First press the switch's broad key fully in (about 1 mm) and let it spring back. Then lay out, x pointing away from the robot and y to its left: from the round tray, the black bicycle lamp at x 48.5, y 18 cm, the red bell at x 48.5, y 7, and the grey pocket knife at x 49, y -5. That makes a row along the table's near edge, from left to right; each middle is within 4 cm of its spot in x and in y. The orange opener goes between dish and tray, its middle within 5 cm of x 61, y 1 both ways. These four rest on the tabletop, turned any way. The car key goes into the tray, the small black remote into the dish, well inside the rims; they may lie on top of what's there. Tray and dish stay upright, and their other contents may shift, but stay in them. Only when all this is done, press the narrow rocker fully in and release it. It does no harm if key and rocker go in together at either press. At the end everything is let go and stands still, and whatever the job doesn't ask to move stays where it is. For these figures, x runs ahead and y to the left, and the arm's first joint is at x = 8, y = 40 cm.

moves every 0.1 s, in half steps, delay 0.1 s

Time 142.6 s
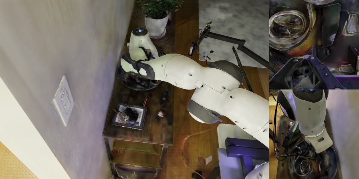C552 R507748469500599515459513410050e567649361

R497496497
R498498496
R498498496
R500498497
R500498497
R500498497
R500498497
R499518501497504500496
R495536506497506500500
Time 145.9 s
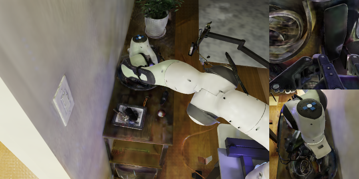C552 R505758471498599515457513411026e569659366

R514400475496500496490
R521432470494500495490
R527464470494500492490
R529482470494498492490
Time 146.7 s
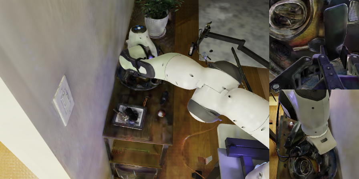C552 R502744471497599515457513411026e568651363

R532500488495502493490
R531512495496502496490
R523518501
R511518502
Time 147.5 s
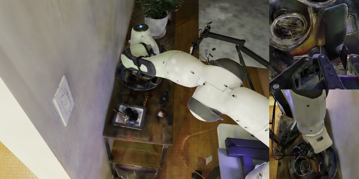C552 R508744468500599512457511410026e568647361

R489500506
R491500508
R493500507
R495500506
R498502506
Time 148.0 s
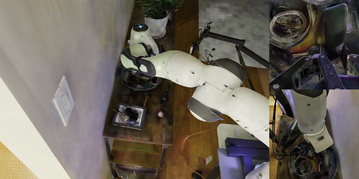C552 R507743468499599513457511410026e568647361

R499504504
R500506506
R500506506
R499504504
hold
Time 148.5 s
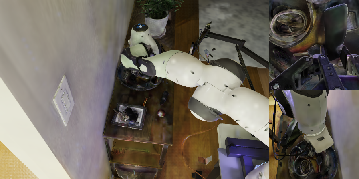C552 R506743469499599513457511410026e568647362

hold
hold
hold
hold
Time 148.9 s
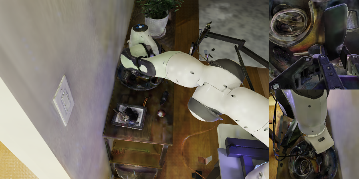C552 R506744469499599513458512410026e568648362

hold
hold
R514500469500506500490
R522500442500512500490
R532500413500516500490
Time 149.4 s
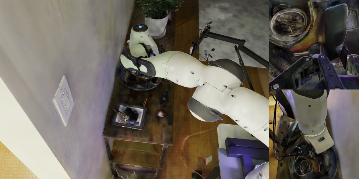C552 R506744469499599514456512411026e568647361

R533492412499514499490
R542484398497516500490
R547480392496518502490
R556482386496520502490
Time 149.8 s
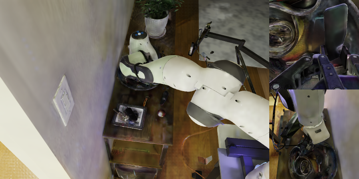C552 R508746460502599515451514414026e565641353

R551484401495516503490
R552486396496518504490
R553486392496518504490
R557486385496520504490
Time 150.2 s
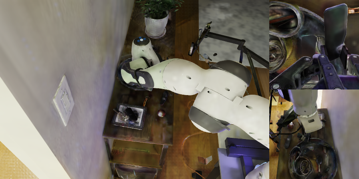C552 R512745449503599515445514418026e563633344

R549486399496516504490
R549486396496516504490
R552486394496518504490
R556486386498520506490
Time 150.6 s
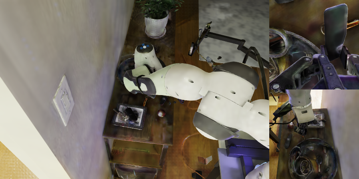C552 R516745437505599515439515422026e563626335

R548486401498516506490
R549488396496516504490
R552490394496518504490
R554492388496520504490
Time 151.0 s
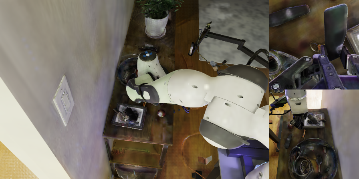C552 R520745426506599515433515427026e564621327

R548492404496516507490
R549494399496516507490
R552494396496518507490
R557494388496520504490
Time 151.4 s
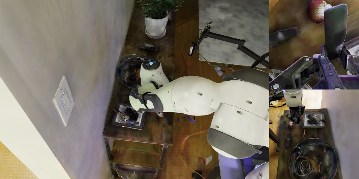C552 R523746415507599515428515433026e566617319

R549492402496516504490
R549496399496516504490
R551502398496518507490
R556506392496522507490
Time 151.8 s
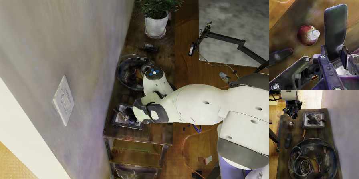C552 R527748403508599514423515439026e568613312

R550502408495518506490
R545524425496512504490
R536546444495506506490
R533554457495504506490
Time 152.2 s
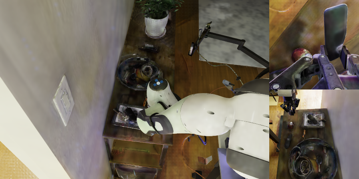C552 R531751393509599514418515445026e570612307

R531556471
R528550487
R525542496
R520536499
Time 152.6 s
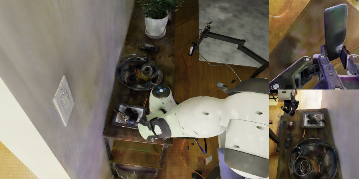C552 R533759388507599511417512446026e568614309

R514524499
R511516499
R510510501
R510506501
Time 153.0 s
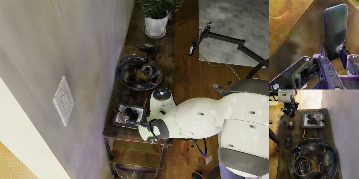C552 R533762388507599511417512446026e567616310

R511504499501498501516
R511504499501498501516
R511504499501498501516
R513502498501498501510
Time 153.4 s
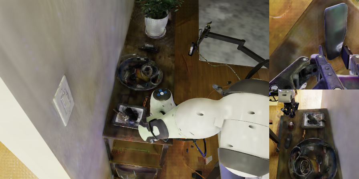C552 R533762388507599511417512446037e566616310

R511488497
R511470494
R509440492
R508410491
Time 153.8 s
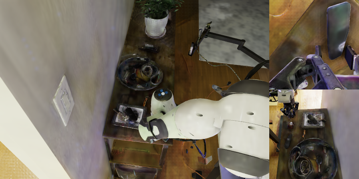C552 R534762390506599513417512446042e567616310

R509394481
R509390468493502499500
R513418461490504499500
R516450461490504499500
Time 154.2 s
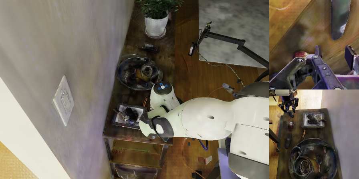C552 R532750392506598516418514445042e570611305

R519474466490504499500
R520486472491504498500
R518488476493504496500
R514486478493502499500
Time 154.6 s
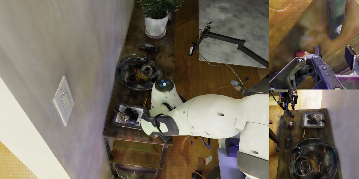C552 R533747390506599515417513445042e574608304

R510484480494502500500
R505486483
R503490487
R500494494
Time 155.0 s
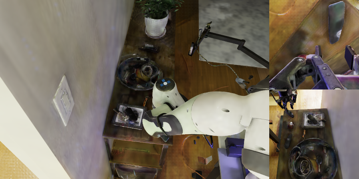C552 R534745388507599513417512446042e576606304

hold
R499502504
R498504506
R498504506
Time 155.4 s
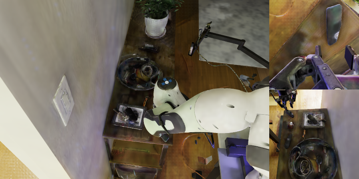C552 R535744387506599511417511446042e577604305

R498504506
R498504506
R498504506
R498504506
R498504506
R490502499501496499500e496504499
R466496481497490503500e508492509
R426480453495480509500e526474525
R378452421491468519500e554450545
R328406393489456533500e588424567
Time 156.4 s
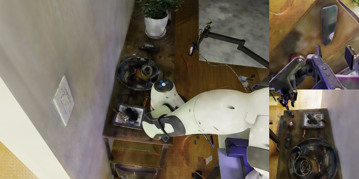C552 R530745384506599512421512440042e578603305

R291340374489448549500e625404585
R341352407487462545500e612418576
R339294408490458553500e636414575
R339232408502450561500e657420570
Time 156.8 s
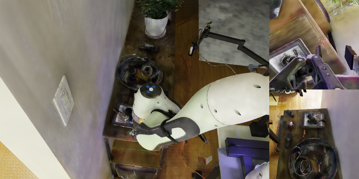C552 R503730367488599509436499423042e588595312

R377282428504462549500e625442552
R377222412509460559500e644446542
R430302446508472542500e604466528
R425240436519468551500e623468521
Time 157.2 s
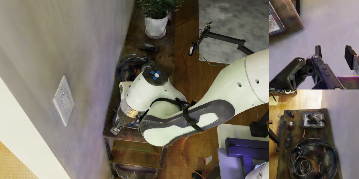C552 R482696354461592506457488411042e606586319

R436184427528464562500e640472512
R454242440523474550500e611480508
R480218432524474551500e625486501
R505226437528476549500e622492496
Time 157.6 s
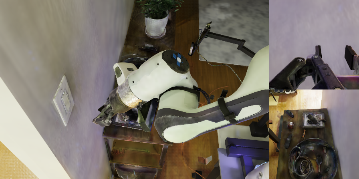C552 R471657343437577508475490404042e622582321

R509296457522482538500e589496493
R517318459520486534500e580500491
R520370475517490526500e557502490
R512416487514494518500e535502491
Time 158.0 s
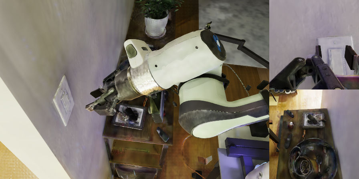C552 R472626335422563508487497401042e635582321

R508452497508498509500
R504474504505500507500
R503482505
R503482505
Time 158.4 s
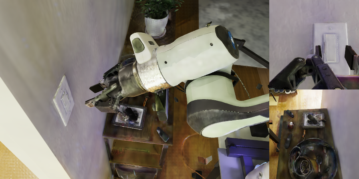C552 R473620333420559509489499401042e638582320

R503484505
R504486504
R504490501
R506494500
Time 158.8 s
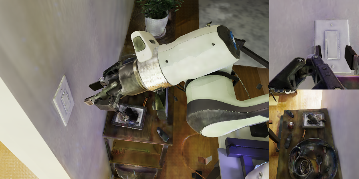C552 R472619334419557510488500401042e638582320

R506496500
R504498498
R503502500
R503504500
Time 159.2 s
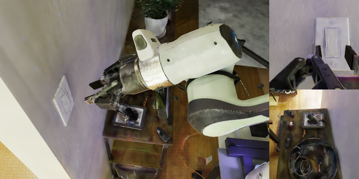C552 R473617334418557510488500401042e639582319

R503506500
R503504500
hold
hold
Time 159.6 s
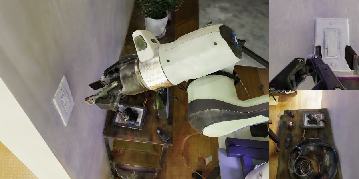C552 R473618334418557510488500401042e639582319

hold
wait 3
R486512504500500500460
R471522506500500500460
R458530508500500500460
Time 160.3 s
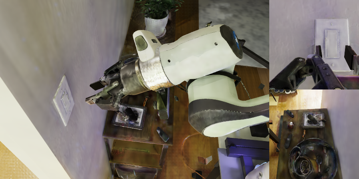C552 R473618334419557510488500401033e639582320

R443536510500500500475
R431540511500500500491
R427538510
R430526507
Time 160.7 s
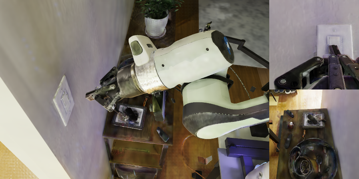C552 R470623335419558510488500401000e636581320

R432516504
R438508501
R445504499
R449500500
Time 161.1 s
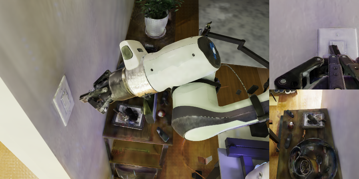C552 R466627336419558511487501401000e630581320

R452500500
R452498500
R452498500
R452500500
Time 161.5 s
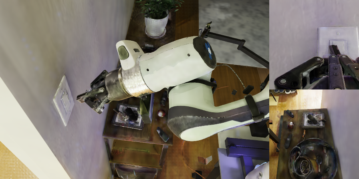C552 R464627336419558511487500401000e628582319

R455500500
R455500500
R457500500
R457500500
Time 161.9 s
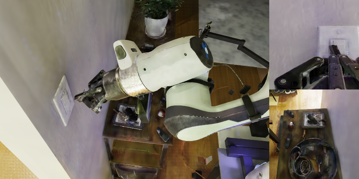C552 R463627337419558511487500401000e627582319

R457500500
R460500500
R460500500
R463500499
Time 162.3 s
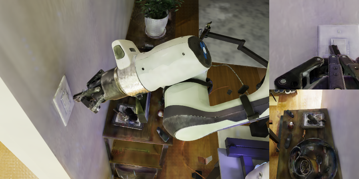C552 R462627337419558511487500401000e626582319

R463500499
R464502498
R466502499
R474502499
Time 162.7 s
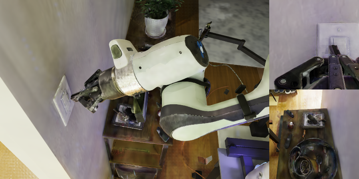C552 R460626337419558510488500401000e624582319

R484502500
R490500502
R490500502
R490500502
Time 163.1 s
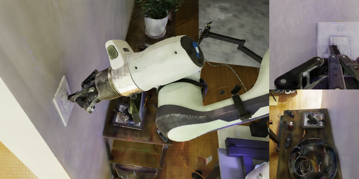C552 R458627336419558510488500401000e623582319

R490500502
R490500502
R490500502
R490500502
R490500502
R490500502
R490500502
R521496497
R549492493
R569490492
R590486489500500500540
R603486487500500500540
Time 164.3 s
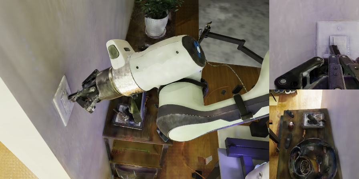C552 R459626336419557510489500401000e624582319

R605488487500502500540
R601492488499502499540
R592496490500502497540
R580500494500502497540
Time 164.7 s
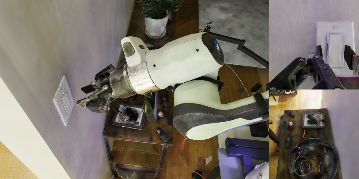C552 R467623335418556509489500401046e632581320

R572502494501502496535
R566502495501504496522
R565502493501504496509
R565502493501504496500
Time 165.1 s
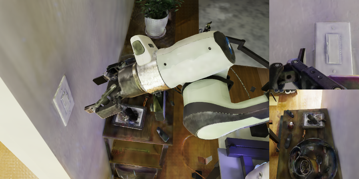C552 R471621335417556509490500401087e637582320

R563504495500504494500
R559506496500504494500
R554506497
R548508497
